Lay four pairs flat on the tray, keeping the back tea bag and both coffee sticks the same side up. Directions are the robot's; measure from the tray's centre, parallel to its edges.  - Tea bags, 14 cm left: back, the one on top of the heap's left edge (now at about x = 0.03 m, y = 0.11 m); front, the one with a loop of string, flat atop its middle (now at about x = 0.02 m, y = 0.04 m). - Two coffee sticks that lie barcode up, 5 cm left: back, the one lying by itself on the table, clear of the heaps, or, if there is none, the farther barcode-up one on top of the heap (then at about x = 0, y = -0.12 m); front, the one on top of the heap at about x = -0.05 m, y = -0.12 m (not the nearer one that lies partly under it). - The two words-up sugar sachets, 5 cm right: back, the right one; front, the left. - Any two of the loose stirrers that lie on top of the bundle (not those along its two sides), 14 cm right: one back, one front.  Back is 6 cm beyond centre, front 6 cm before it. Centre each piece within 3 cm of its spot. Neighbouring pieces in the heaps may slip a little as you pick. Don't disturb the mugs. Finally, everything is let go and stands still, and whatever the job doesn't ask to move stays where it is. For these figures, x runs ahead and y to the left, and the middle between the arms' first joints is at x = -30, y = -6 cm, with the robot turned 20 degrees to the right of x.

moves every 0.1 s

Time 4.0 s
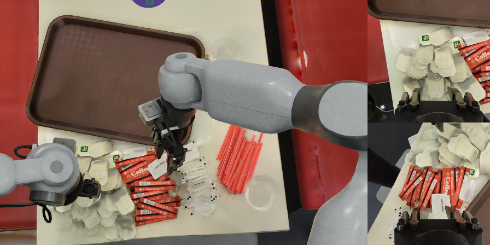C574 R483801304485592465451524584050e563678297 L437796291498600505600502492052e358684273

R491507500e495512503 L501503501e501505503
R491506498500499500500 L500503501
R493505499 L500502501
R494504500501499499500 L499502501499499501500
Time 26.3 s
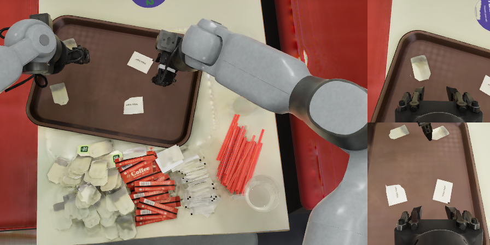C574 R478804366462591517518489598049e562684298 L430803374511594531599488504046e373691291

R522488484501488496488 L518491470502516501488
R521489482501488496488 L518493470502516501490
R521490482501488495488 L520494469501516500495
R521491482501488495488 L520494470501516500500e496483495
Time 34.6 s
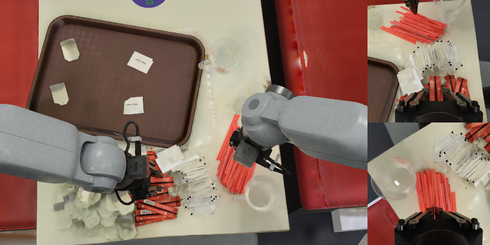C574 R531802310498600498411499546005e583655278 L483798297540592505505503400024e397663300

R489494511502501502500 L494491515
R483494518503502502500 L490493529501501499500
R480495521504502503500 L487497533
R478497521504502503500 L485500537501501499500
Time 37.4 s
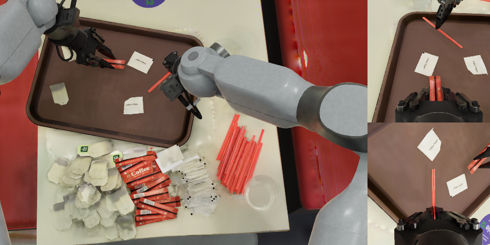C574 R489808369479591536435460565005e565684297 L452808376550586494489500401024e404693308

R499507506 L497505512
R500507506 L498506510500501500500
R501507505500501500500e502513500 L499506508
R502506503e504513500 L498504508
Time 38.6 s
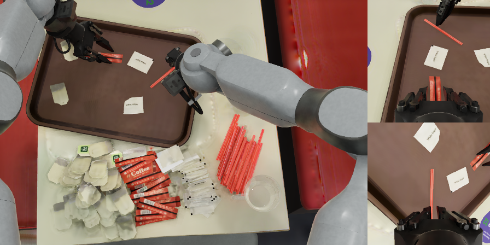C574 R490812373479591537436459565015e566690297 L451812382551586494489500401034e410703309

R500502498
hold
hold
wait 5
R501494500500500498500 L502493493
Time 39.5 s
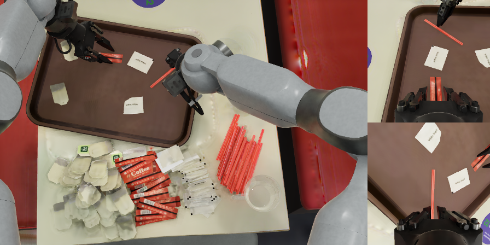C574 R490812372479591536436459565015e566690296 L451811382551586495489501401035e409701308

R501488499501499497500 L505487486500501501500
R502481497502497496500 L509485475
R505480493501497495500 L514487467500503501500
R509481491501497495500 L514490462499503501500
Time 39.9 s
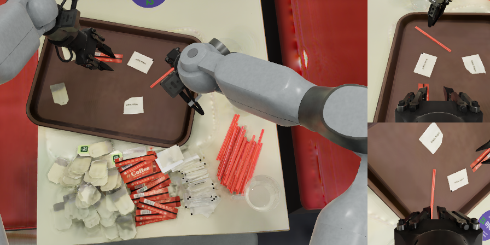C574 R491807371483591537433462563015e566685296 L452807375549587496488502401035e403689307

R511482490501497495500e510487495 L515490462499503501500
R514486488501497494500e512489494 L513491462499503501500
R513487487502497495500 L513491463500503501500
R513489486501497495500 L514492464
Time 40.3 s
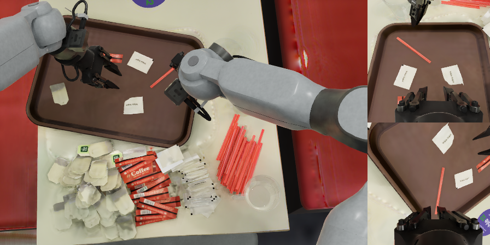C574 R497801365489592537426467559015e571680294 L458802360547588495484502401035e396677304

R516492484501497495500 L514493463499502501500
R516493485501497495500 L513493463500503502500
R517495484501497494500 L513493463500503501500e487487490
R517495485502497494500 L513493463500502501500e487490490
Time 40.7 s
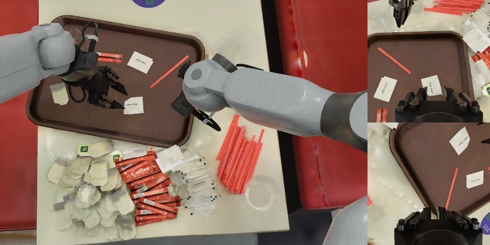C574 R503799359494592539422472555015e573675292 L461800346545589494482503402035e392670300

R516496484501497494500 L514494464500502501500
R517498484500497494500 L516493464
R517498484501497495500 L513494464500502501500
R517499484501497495500 L512496464500503502500
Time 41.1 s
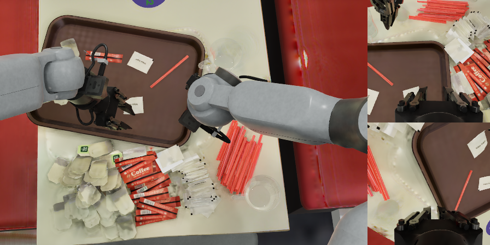C574 R509798352499592539417477551015e575671290 L466797332543590494480503402035e389666297

R517500483501497494500 L513496464500503501500
R517500484501497494500 L513496464500502501500e494497495
R517501483501497494500 L512496463500502502500e494498495
R518502484501497494500 L515496464
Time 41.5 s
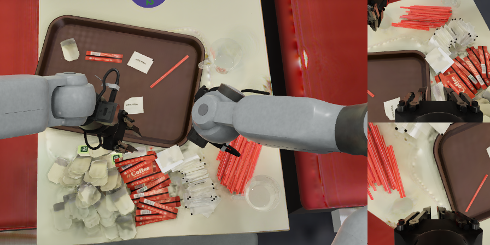C574 R516799346505591541414484547015e576668288 L471796318540591494477504403035e388664296

R517503484501497495500e506497496 L515497464500503501500
R517503484501497495500e506499497 L513498464
R517504483500497494500 L514498464500503501500
R517505484500497494500 L514500464500503501500
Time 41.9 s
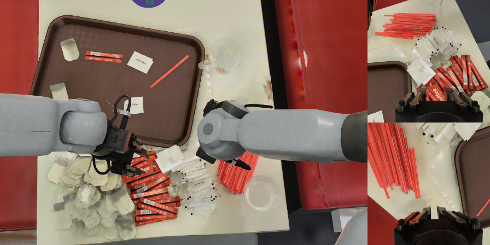C574 R522800340510590542410490543015e578667287 L475796305539592494475505403035e389663296

R516506485501497494500 L515501464500503501500
R516507484501497494500 L515504463
R515508485501497495500 L515505464500502502500
R510505491500498497500e504504500 L509503476
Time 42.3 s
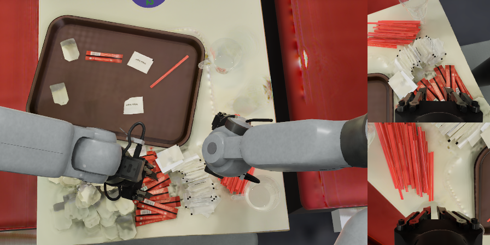C574 R528803334515588544408495540015e577666288 L480797292537593494472505404035e393665299

R508506492500498497500e503507501 L508505480
R508508493500498497500 L508508483500501501500
R508509491500498497500 L508508479e520501510
R506506493 L506505486e519496508
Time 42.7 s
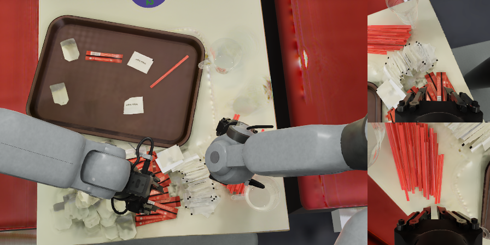C574 R531805333517587546407498538015e578668288 L483799286536593494472505404035e397666301

R504506495500499498500 L502507491
R503506498 L503508494
R502506498e506512500 L503509494499501500500
R502505499e509513499 L502507496e515498505
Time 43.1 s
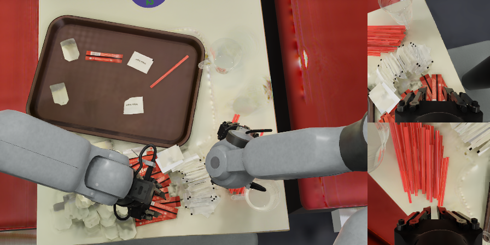C574 R532807331518587546407500536015e578670288 L484802283536593493470504405035e401668303

R501505498 L502506498e516496505
R502503499 L500505499
R501503500 L501505499
R501503500500500499500 L502506498
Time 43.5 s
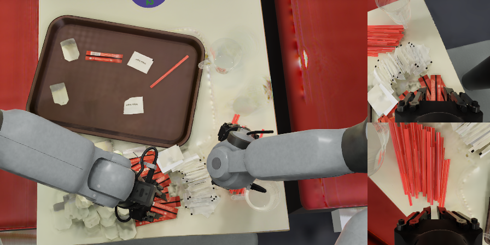C574 R533809331518587546407500537015e580673288 L484804282536593493470505405035e405667304

R502503500e507510499 L502505498e511500504
R501502500e507509498 L501502499e509498502
R500501499
hold
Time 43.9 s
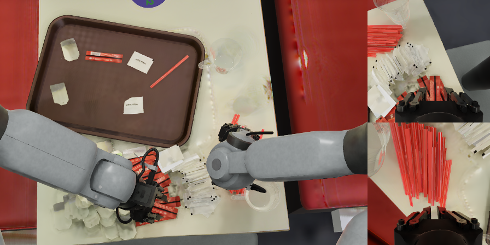C574 R533809331518587546407501537015e581675288 L485805282536593493470504405035e407667305

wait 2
R501502501 L502506500497499504500
R502505502499499500500 L504510500494497508500
R502508502 L506510502497498504500
R503509502e506513499 L505509502
